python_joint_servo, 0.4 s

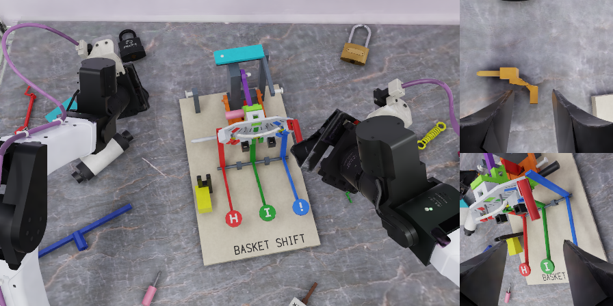R joints 28 70 51 -18 6 49, 317 -124 199, 75 29 -59, -13 -81 -57, 60. L joints -8 121 70 15 -2 -20, 531 222 38, 81 -8 -59, 10 -96 26, 40. Camera 5 6 868, 42 1 -91, 0 -100 -1
right.servo_j([0.480, 1.215, 0.898, -0.319, 0.097, 0.854])
right.gripper.move(0.060)
left.servo_j([-0.148, 2.114, 1.230, 0.262, -0.042, -0.354])
left.gripper.move(0.040)

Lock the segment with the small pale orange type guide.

left.servo_j([-0.148, 2.114, 1.231, 0.262, -0.042, -0.354])
left.gripper.move(0.000)
